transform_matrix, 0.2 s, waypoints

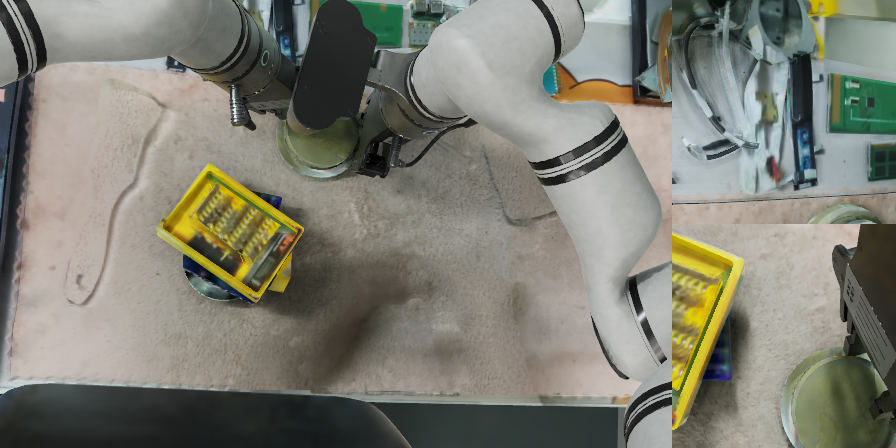R 342 -145 34, 2 11 -99, 98 -19 0, 33. L 368 -84 43, 3 -41 -91, 5 -91 41, 35. Camera 140 2 864, 14 -15 -98, 3 -99 15
right matrix: 0.189 0.982 0.022 0.342 0.976 -0.190 0.106 -0.145 0.108 0.002 -0.994 0.034; gripper: 0.033
left matrix: 0.998 0.054 0.029 0.368 0.061 -0.909 -0.412 -0.084 0.004 0.413 -0.911 0.043; gripper: 0.035

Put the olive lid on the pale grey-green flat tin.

right matrix: 0.194 0.981 0.027 0.343 0.974 -0.196 0.111 -0.147 0.115 0.005 -0.993 0.033; gripper: 0.034
left matrix: 0.999 0.044 0.029 0.367 0.052 -0.907 -0.419 -0.080 0.007 0.420 -0.908 0.040; gripper: 0.034
